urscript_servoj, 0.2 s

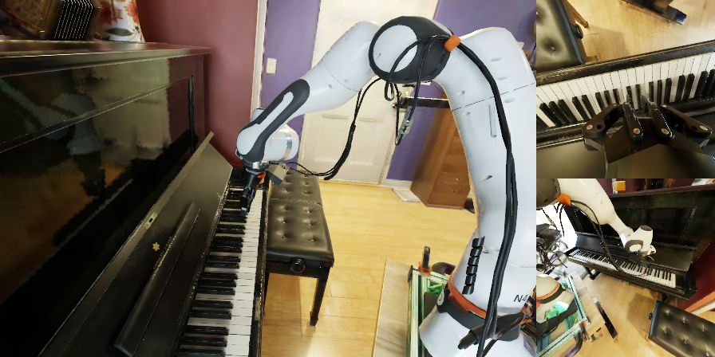R joints -19 33 2 -110 12 146 -40, 613 -173 75, 8 11 -99, -23 97 8, 29. Camera 220 555 588, 37 -83 -42, -89 -44 10
servoj([-0.3320, 0.5674, 0.0331, -1.9201, 0.2037, 2.5424, -0.7010])
rq_move(170)

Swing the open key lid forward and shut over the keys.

servoj([-0.3514, 0.5010, 0.0519, -1.8836, 0.3171, 2.4292, -0.5601])
rq_move(56)
